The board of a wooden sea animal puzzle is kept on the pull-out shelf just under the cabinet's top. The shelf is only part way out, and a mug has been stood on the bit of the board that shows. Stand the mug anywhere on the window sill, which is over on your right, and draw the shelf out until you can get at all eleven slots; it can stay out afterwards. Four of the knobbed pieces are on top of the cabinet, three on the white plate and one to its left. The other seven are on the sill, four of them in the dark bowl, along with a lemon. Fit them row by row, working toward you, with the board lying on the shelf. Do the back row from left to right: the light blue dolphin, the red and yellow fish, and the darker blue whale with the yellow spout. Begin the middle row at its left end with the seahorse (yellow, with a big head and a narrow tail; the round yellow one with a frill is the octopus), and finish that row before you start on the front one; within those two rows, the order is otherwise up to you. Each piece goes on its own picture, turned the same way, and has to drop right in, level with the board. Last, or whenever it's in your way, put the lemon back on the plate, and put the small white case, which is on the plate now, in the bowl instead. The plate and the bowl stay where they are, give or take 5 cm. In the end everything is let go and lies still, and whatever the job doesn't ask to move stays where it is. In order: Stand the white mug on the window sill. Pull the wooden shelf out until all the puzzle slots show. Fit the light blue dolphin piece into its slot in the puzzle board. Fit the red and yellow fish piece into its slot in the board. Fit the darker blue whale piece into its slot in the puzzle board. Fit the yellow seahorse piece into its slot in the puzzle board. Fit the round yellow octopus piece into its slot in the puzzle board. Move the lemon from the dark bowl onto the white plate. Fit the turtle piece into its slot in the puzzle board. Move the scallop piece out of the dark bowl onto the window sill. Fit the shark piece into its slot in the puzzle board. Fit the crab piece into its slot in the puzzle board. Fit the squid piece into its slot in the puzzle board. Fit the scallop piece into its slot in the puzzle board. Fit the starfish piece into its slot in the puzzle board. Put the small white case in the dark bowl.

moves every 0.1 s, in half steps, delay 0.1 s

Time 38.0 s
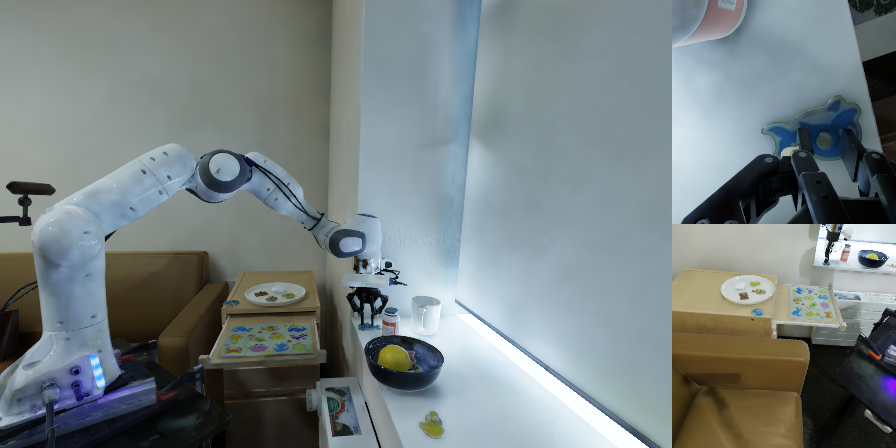C507 R528612504501600501404501527019e426495464

R498496500500500500481
R498496500500500500489
R498496500500500500489
R498496500500500500489
R498496498
R498496498
R498496498
R498496498
R498496498
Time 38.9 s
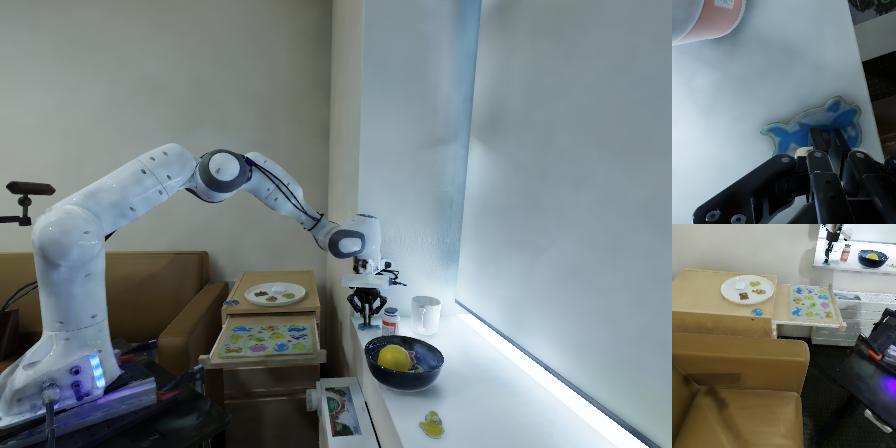C507 R527612504501600501404501527011e426495465

hold
hold
hold
hold
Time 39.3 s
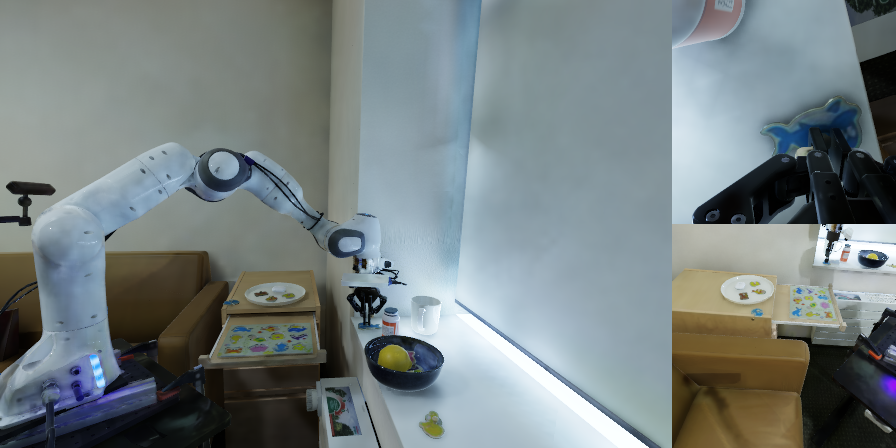C507 R527612504501600501404501527011e426494464

hold
R502496500
R502490500
R496468499
R490448497
R443436488
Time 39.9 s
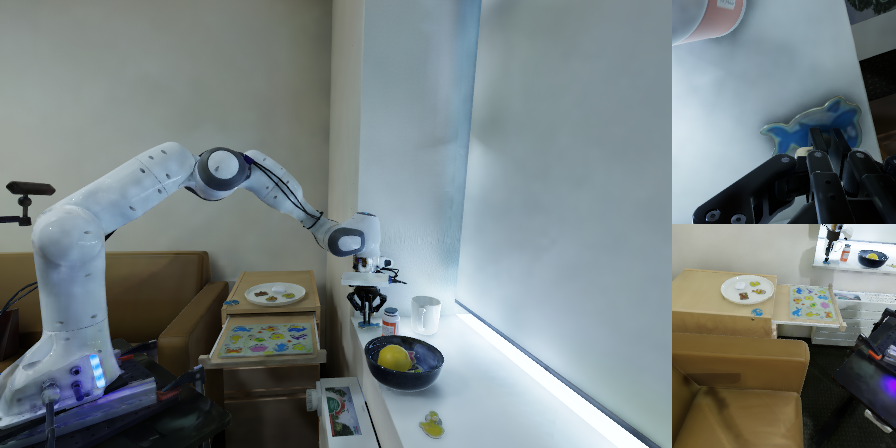C507 R527609504502600502404502527011e424491464

R396430476498502502490
R351434467
R324438459498504502490
R308442455498506502490
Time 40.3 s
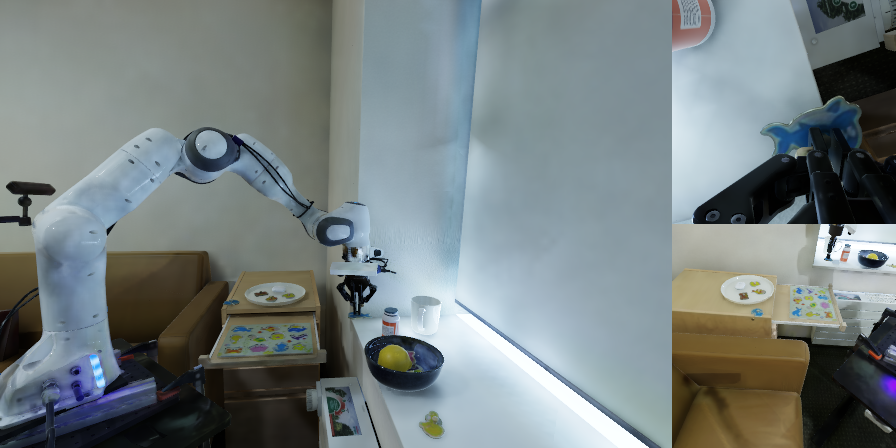C507 R516602503502600502404501527011e417480463

R301446452498508502490
R299456464498508500490
R301464477498508498490
R308480500498508498490
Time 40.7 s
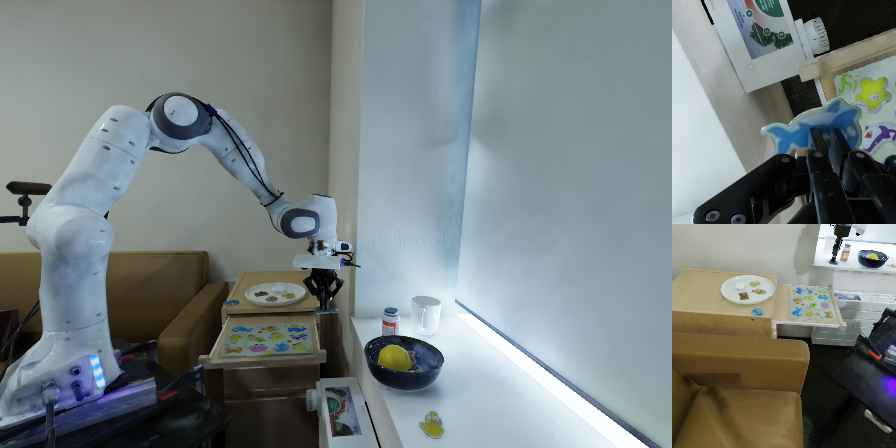C507 R485596499501600501404500529011e400461457

R316492519498510498490
R331508541498510498490
R347522558499510496490
R364536576501510496490
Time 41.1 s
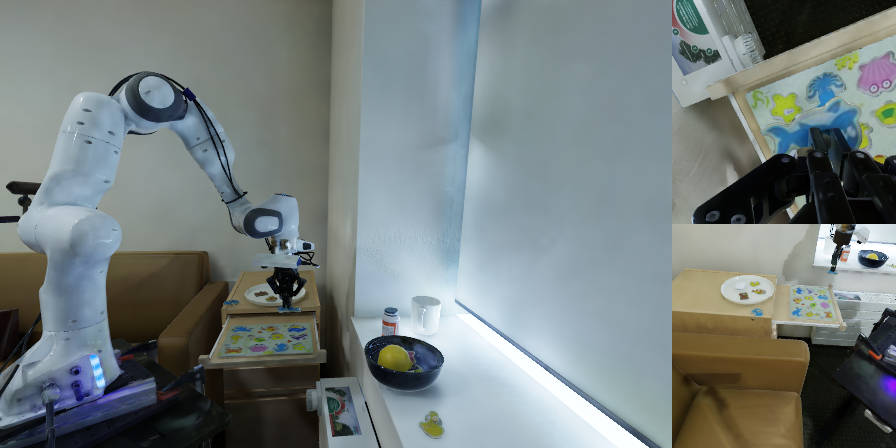C507 R460597504500600501405500532011e390453453

R376548592501508496490
R387558601499508496490
R398568611499510496490
R405580616499510496490
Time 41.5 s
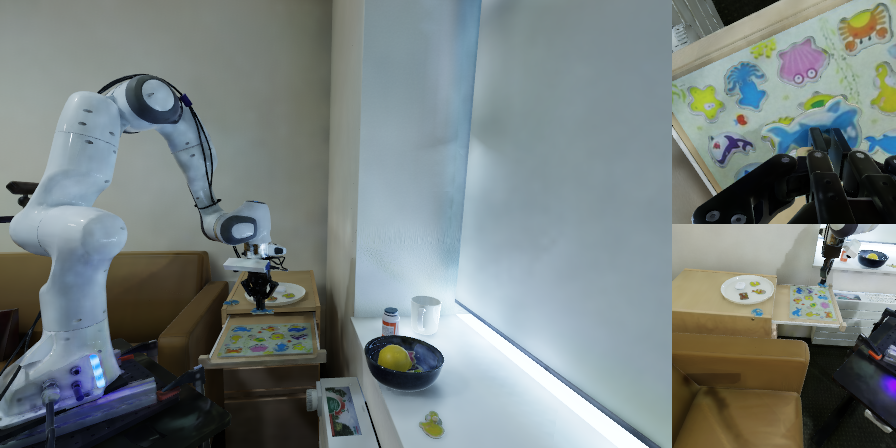C507 R438603516501600502406500534011e384453458

R409586621498510498490
R423586617498510498490
R436582612498510498490
R461576590500508498490
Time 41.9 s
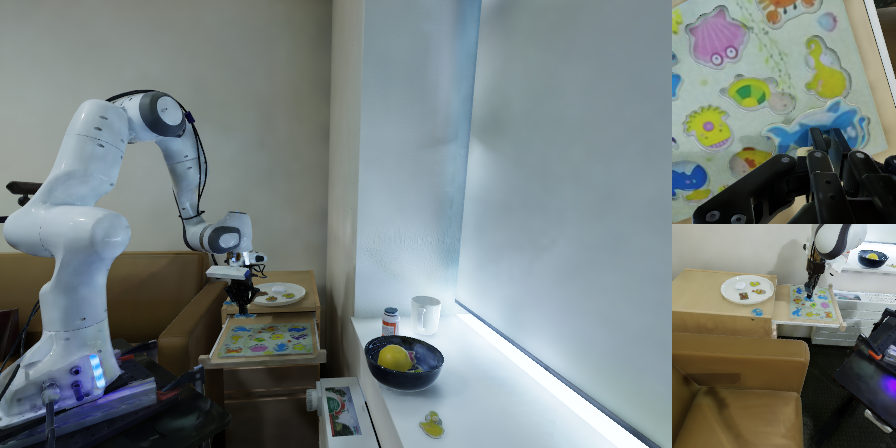C507 R420613529501600501407501536011e380459468

R478572572500508498490
R497560550500506498490
R509550538500506498490
R511538534500506498490
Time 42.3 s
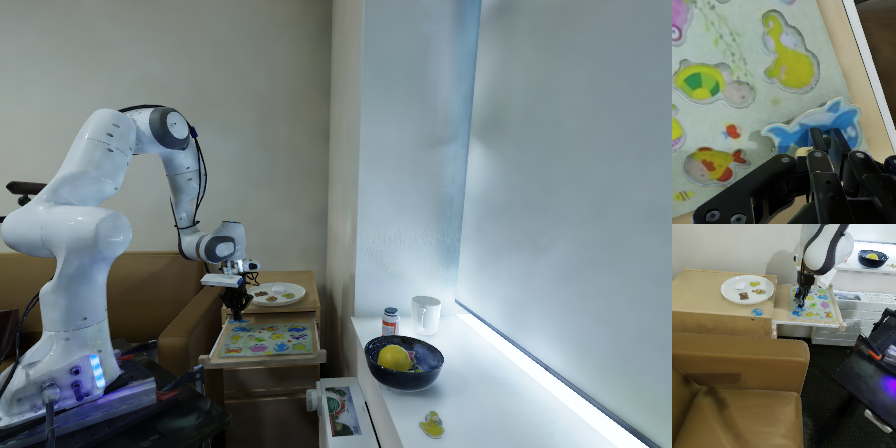C507 R415622536502600500407502536011e379465477

R510530532502506500490
R508524531502506500490
R508520529502506500490
R508518527
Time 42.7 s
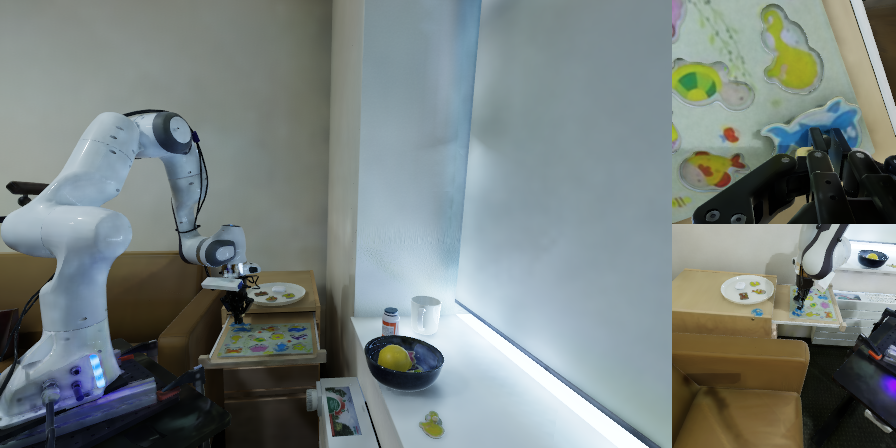C507 R415624536503600501407502537011e379467478

R508516527
R508516527
R508514527
R506514527
R507514523
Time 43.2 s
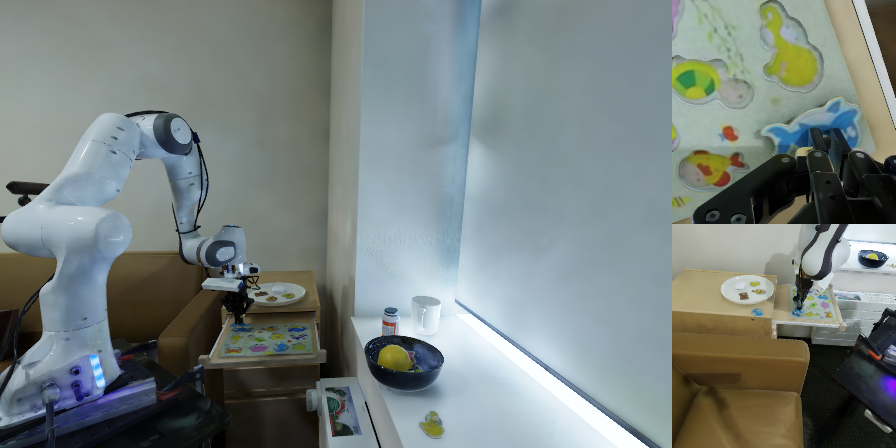C507 R415625538503600501407502538011e379468479

R504512515
R503508506
hold
hold
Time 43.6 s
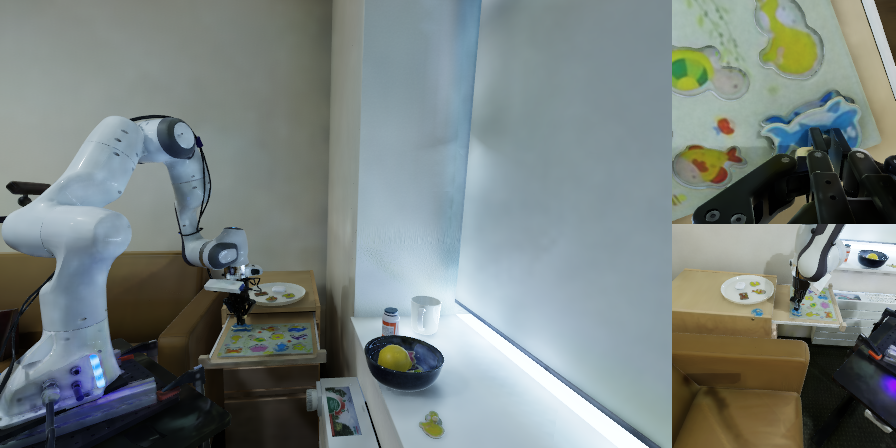C507 R416627540503600501408502539011e380470481

R498494498
R496494497
R497494495
R497494495
R497494495
R499494496
R499494496
R499494496
R497494495
R499496496
R499498496
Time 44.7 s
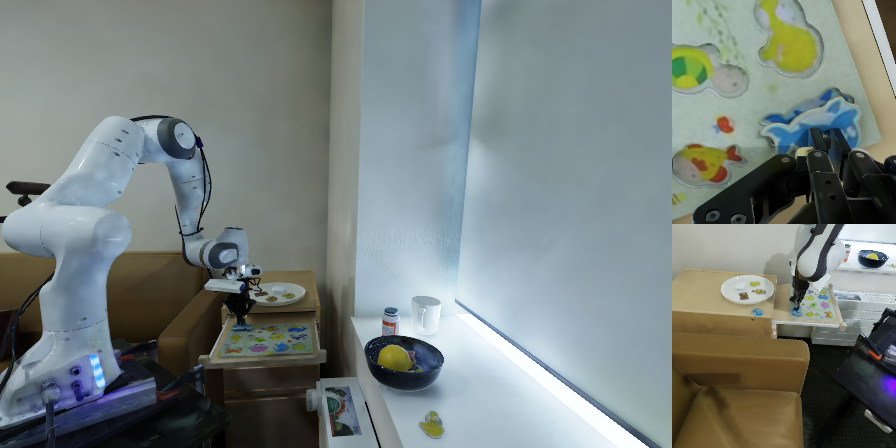C507 R416626540502600501408502539011e380470481

R499498496
R499500496
hold
hold
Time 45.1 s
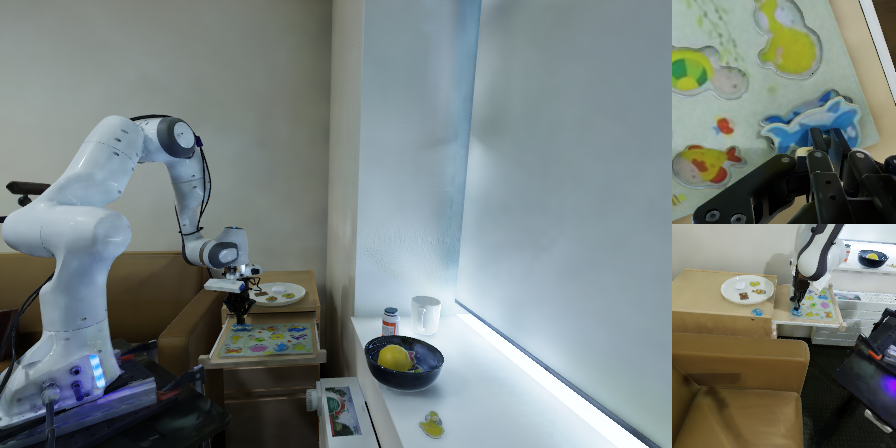C507 R416626540502600501408502539011e380470481

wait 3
R502502500
R502506498
R502508498
R502508498
R504510501
R504510503
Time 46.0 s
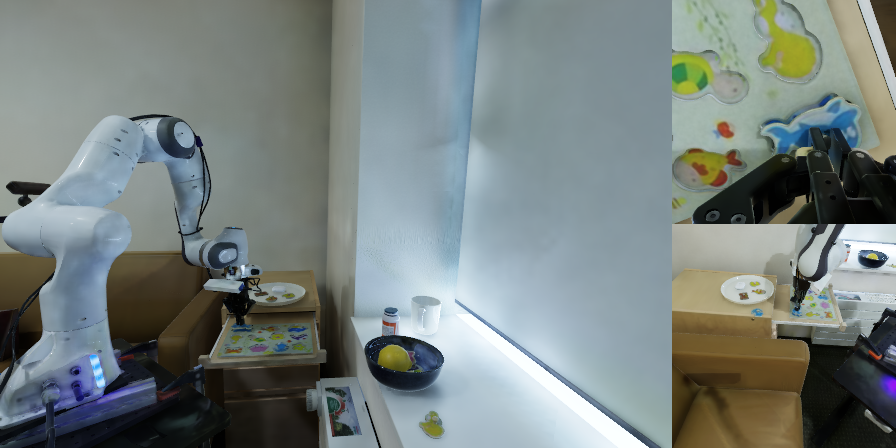C507 R416627539502600501408502539011e380470481

R504510503
R504512503
R504512503
R504512503
R504512503
R505512505
R505508507
R505506507
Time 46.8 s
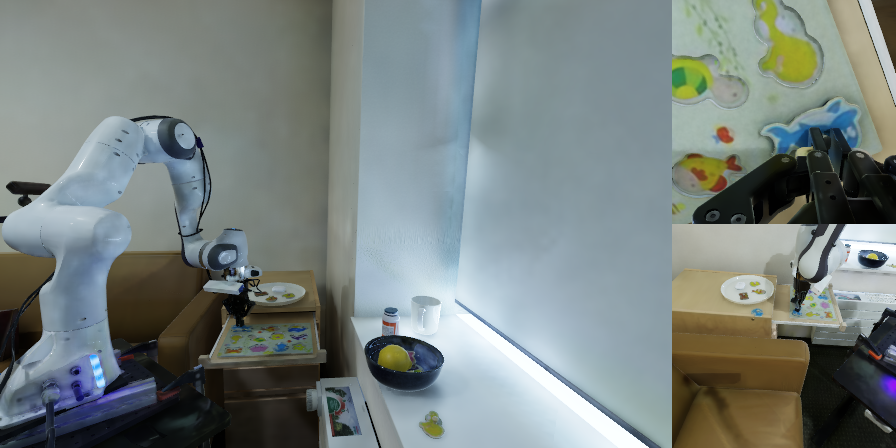C507 R416628539502600501408502539011e380471481

R503504506
R503502506
R501502504
hold
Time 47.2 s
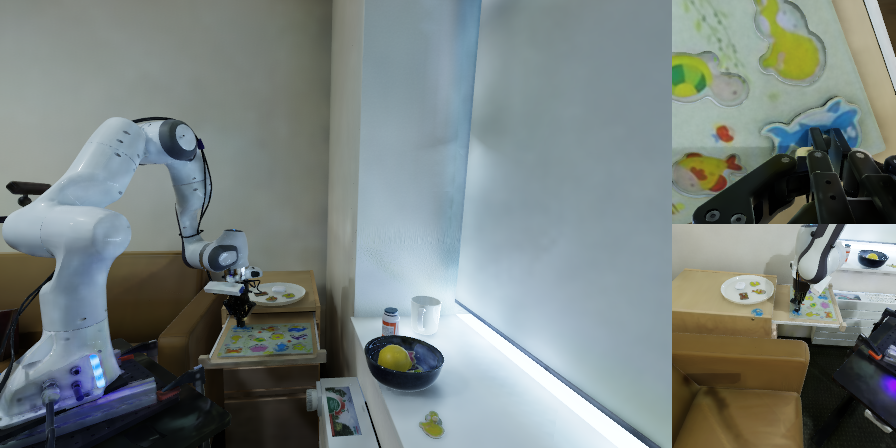C507 R416629539503600501408502539011e381471482

hold
R500502500
R498502500
R498504500
R500504500
R500504500
R500506500
R500506500
R500506500
R500506500
R500506500
R500506500
R500506500
R500506500
R500506500
R500506500
R500502500
R500498500
R500492500
R500488500
R500482500
R500478500
R500480498
R500482498
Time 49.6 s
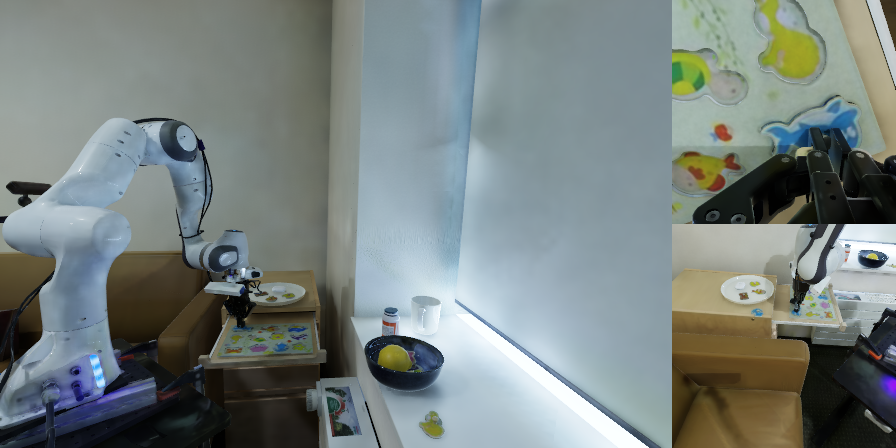C507 R416629540502600501408502539011e381472482

R501482496
R501484496
R501484496
R501484496
R501484496
R499484494
R499488492
R495492489
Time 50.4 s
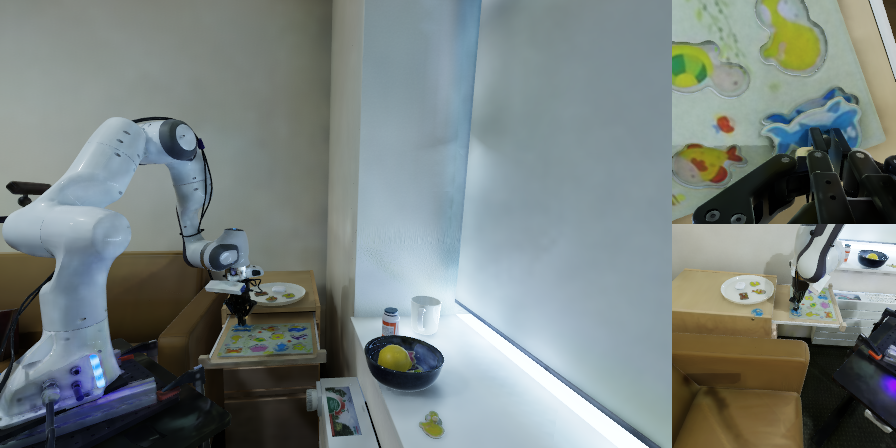C507 R417627541503600502408502539011e381471481

R493496489
R495500491
R497500495
hold
